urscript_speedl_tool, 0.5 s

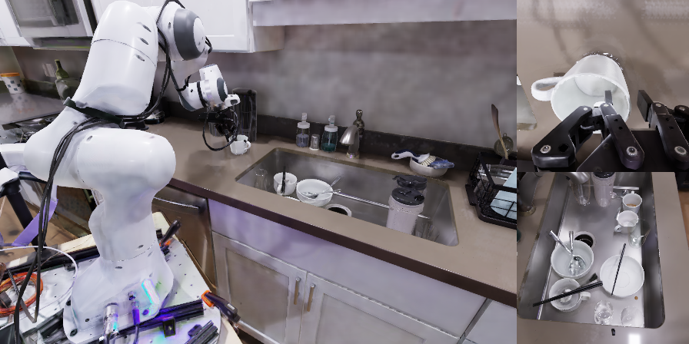R -131 430 1128, 20 97 16, -86 10 50, 36. Camera 486, 0 47 88, 100 1 0

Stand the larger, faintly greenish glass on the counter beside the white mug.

speedl(in_tool([0.007, -0.017, -0.076, 0.01, 0.01, 0.03]), a=5)
rq_move(151)
